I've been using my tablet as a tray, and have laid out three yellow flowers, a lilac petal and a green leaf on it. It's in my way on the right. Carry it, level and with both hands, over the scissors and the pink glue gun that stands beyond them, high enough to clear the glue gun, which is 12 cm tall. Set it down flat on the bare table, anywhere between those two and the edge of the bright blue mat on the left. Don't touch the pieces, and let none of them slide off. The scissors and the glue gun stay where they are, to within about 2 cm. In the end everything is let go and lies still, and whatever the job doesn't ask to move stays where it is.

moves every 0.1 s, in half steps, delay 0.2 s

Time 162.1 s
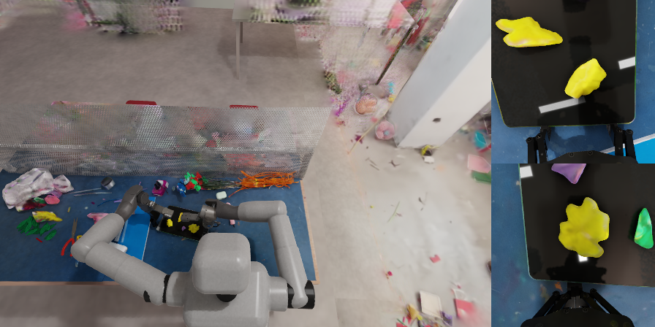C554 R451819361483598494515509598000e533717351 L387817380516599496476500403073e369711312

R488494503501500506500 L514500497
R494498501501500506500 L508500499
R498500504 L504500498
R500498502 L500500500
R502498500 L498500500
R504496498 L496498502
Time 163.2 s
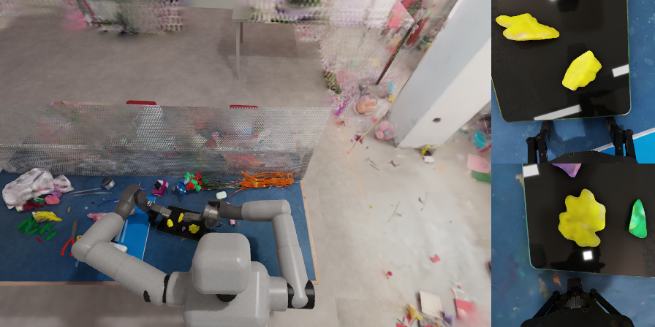C554 R454817361480598495515508599004e538716352 L385816380518598495474500404073e369711312

R504476498500500502540 L495476506
R502476498500500502540 L500476504
R502472498500500500532 L500472502
R500468500500500500519e500468500 L500466504
R500468500500500500506e500464500 L500466504
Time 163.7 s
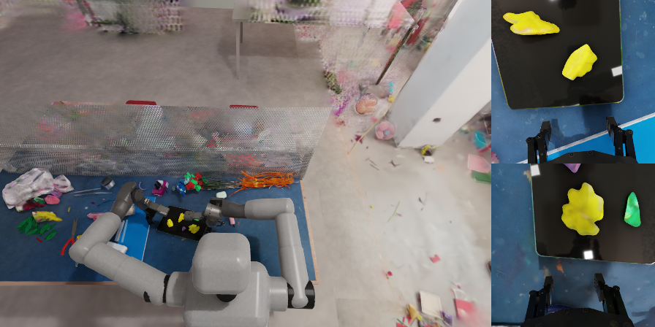C554 R455810360480598494515509598069e540712352 L384809380519598495474500404073e368710310

R502478502 L500474504
R500478498 L500476504
R500474496 L502472502
R500480498 L502480504
R500492500e498482498 L502490504
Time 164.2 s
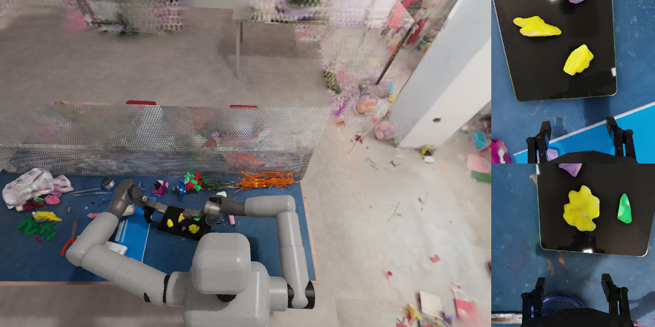C554 R455805360480598495515508599072e540707352 L383804380519598495474500403073e368709309

Re496486498
hold
hold
hold
hold
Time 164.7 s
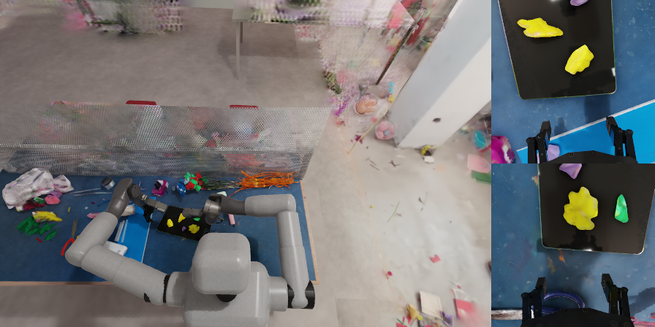C554 R455804361480598495515508599072e540705352 L384803381519598495474500403073e368709308

hold
hold
hold
hold
hold
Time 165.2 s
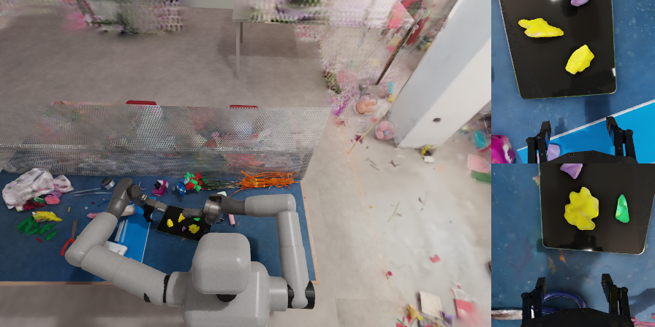C554 R455804360480598495515508599072e540705352 L384802381519598495474500403073e368709308

hold
hold
hold
hold
hold
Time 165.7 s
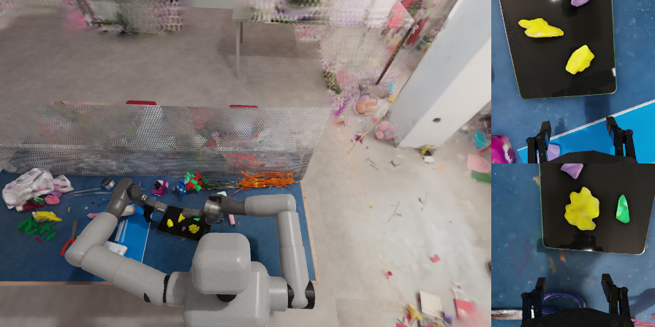C554 R455804360480598495515508599072e540705352 L384802381519598495474500403073e368709308

done
